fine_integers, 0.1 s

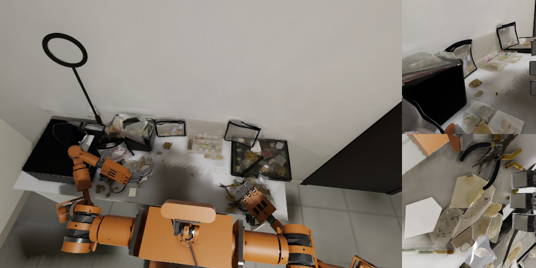R 253 -309 44, 9 -15 -99, -99 10 -10, 87, tips -129 -42 141, -190 -138 127, -167 -168 125, -143 -195 111. L 413 424 151, 94 1 -34, 12 -94 33, 121, tips -132 38 143, -217 178 106, -192 209 104, -161 233 93. Camera -89 -36 1356, 53 4 -85, 10 -99 2
25342,-30879,4411,20647,-23107,2597,8659,-12863,-4154,14086,-19038,-13816,12673,-16679,-16820,12482,-14278,-19515,11138,41333,42365,15051,23767,4386,16720,12100,-13159,3758,14331,-21704,17836,10630,-19210,20929,10400,-16149,23289,9304

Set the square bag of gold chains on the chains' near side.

25417,-31078,6228,20707,-23202,2791,8609,-12860,-4156,14085,-19081,-13845,12653,-16721,-16850,12463,-14326,-19552,11115,41432,42167,15150,23767,4385,16719,12100,-13159,3758,14331,-21685,17823,10649,-19157,20888,10456,-16119,23264,9337
